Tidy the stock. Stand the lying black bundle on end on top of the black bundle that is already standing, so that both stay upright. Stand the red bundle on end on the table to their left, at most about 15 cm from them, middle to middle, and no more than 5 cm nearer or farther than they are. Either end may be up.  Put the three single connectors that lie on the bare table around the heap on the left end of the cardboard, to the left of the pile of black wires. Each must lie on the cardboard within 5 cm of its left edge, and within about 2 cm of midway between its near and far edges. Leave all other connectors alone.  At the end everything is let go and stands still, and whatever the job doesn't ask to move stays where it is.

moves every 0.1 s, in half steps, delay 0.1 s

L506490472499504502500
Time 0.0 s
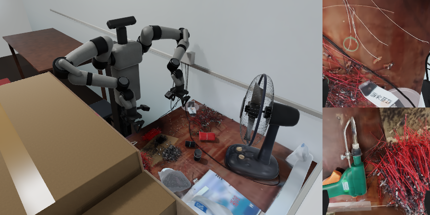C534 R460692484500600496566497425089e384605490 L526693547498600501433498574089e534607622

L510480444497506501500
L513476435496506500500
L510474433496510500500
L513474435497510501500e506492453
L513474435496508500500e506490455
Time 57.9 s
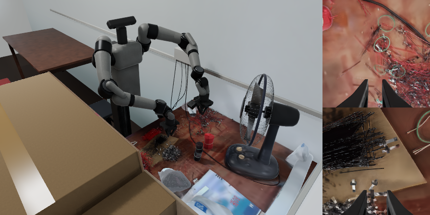C534 R511723507500600500581500559018e434631488 L559692518499600500443500582013e537607598

R505512517498486499490
R500524504498490499490
R494530504500490500490
R494526511502490501490
R497520508499492502490
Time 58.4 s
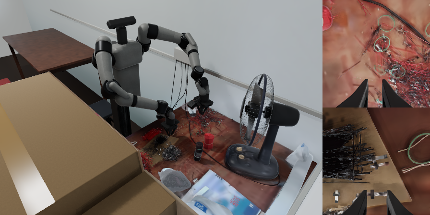C534 R512727509501600500575500567018e437633490 L559692518499600500443500582013e537607598

R500516506
R499514508500496500490
R495516507500494500490
R495516502
R496514505499496502490
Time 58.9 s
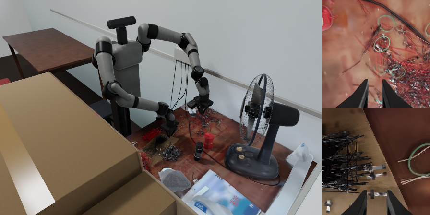C534 R512731510501600499572500569018e438635491 L559692518499600500443500582013e537607598

R498508506
R497504503
R496502500
R496502500
R496502500
R496502500
hold
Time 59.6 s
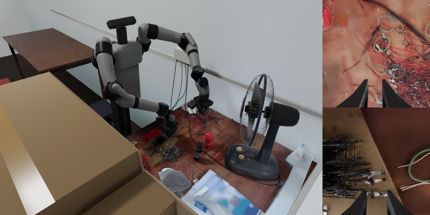C534 R512732511500600499572500570018e439636491 L559692518499600500443500582013e537607598

hold
hold
R500500500500498500514
R500500500500500500509
R500500500500500500507
hold
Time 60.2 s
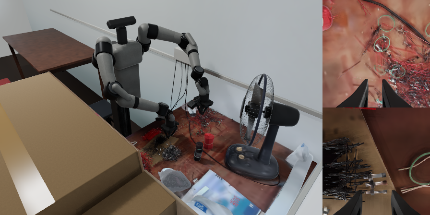C534 R512732511500600499571500570027e438636491 L559692518499600500443500582013e537607598

hold
hold
R499462497
R497422497
R494402487498500499520
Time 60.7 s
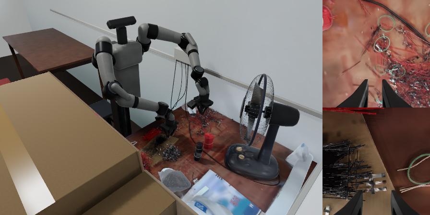C534 R511726512500600501570500571026e437632490 L559692518499600500443500582013e537607598

R489410477496502499520
R481422472497502501529
R480424473497502501519
R490452481498502499510
R500478489
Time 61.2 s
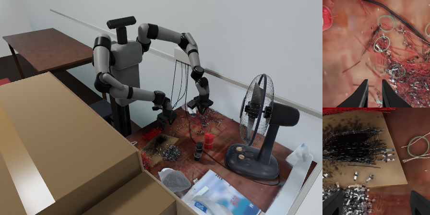C534 R507708508500600499571501571063e431621486 L559692518499600500443500582013e537607598

R501496498
hold
hold
hold
hold
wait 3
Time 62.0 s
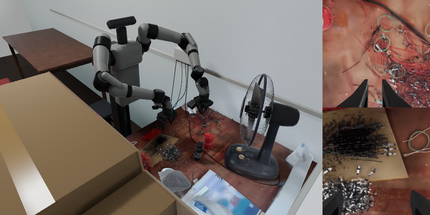C534 R507707508500600499571501571063e430619486 L559692518499600500443500582013e537607598

hold
hold
hold
hold
hold
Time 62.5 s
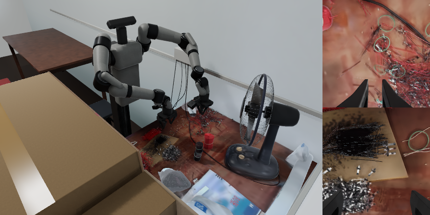C534 R507707508500600499571501571063e430619486 L559692518499600500443500582013e537607598

done
